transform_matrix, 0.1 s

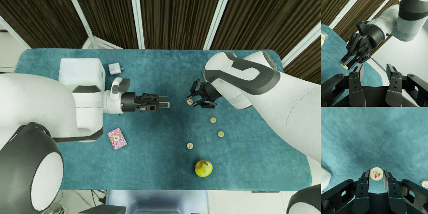R 541 -103 127, -5 53 -85, -66 -66 -37, 24. L 485 15 209, 9 -100 0, -70 -7 71, 44. Camera 204 10 854, 37 3 -93, 9 -100 1
right matrix: 0.751 -0.659 -0.048 0.541 -0.541 -0.655 0.527 -0.103 -0.379 -0.370 -0.848 0.127; gripper: 0.024
left matrix: 0.705 -0.703 0.089 0.485 0.061 -0.066 -0.996 0.015 0.706 0.708 -0.004 0.209; gripper: 0.044

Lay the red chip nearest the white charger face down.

right matrix: 0.746 -0.664 -0.057 0.532 -0.475 -0.590 0.653 -0.106 -0.467 -0.460 -0.755 0.152; gripper: 0.000
left matrix: 0.706 -0.702 0.091 0.489 0.060 -0.068 -0.996 -0.004 0.706 0.709 -0.006 0.208
